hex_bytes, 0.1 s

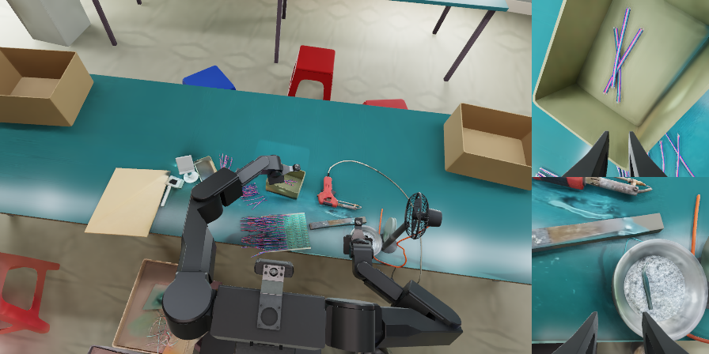R 379 1166 416, 17 82 55, 99 -14 -9, 35. L 73 1171 703, 10 96 25, 15 24 -96, 15. Camera 1269, 2 86 52, 100 -2 0

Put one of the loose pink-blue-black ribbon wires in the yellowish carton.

800800800800800800A597108688027C58277A7CB1
